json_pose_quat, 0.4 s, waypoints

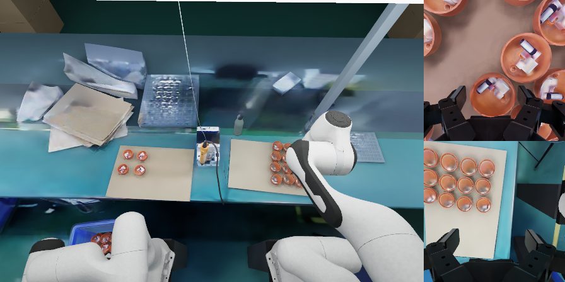R 325 -306 304, -2 2 -100, -100 0 2, 85. L -74 634 -373, 0 0 -100, -67 -74 0, 69. Camera -13 33 1141, 47 1 -88, 1 -100 0
{"right": {"position": [0.325, -0.306, 0.304], "rotation": [0.003, 0.706, -0.708, -0.014], "gripper": 0.085}, "left": {"position": [-0.074, 0.634, -0.373], "rotation": [0.001, -0.933, 0.361, 0.001], "gripper": 0.069}}

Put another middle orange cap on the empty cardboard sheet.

{"left": {"position": [-0.074, 0.634, -0.364], "rotation": [0.000, -0.934, 0.357, 0.001], "gripper": 0.011}}
